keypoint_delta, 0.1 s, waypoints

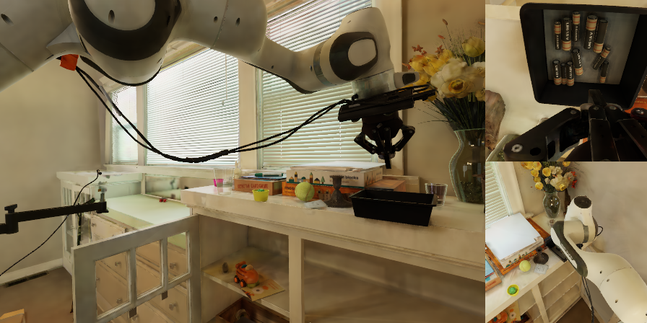R 359 30 583, 31 92 22, -76 10 64, 0. Camera 164, 0 3 100, 100 2 0

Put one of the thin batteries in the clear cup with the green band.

R501501501517496493487499519
